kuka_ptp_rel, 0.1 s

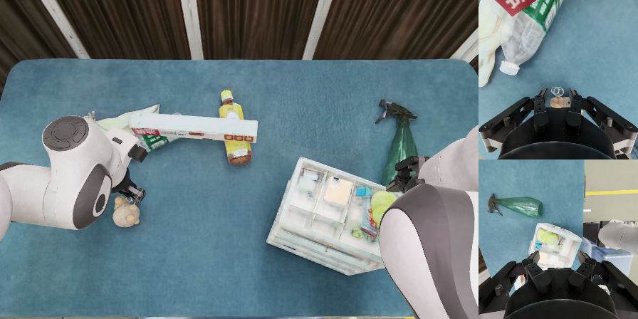R joints 0 -40 -1 -153 0 113 44, 332 -256 311, -1 1 -100, -100 0 1, 85. L joints 27 10 -21 -153 11 162 -24, 416 277 51, 0 0 -100, -43 -90 0, 47. Camera 199 1 863, 37 1 -93, 6 -100 1

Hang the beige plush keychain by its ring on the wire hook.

L: PTP_REL {A1 -0.26, A2 0.31, A3 0.38, A4 -0.13, A5 0.56, A6 0.42, A7 -0.40}
L: GRIP(46.8)
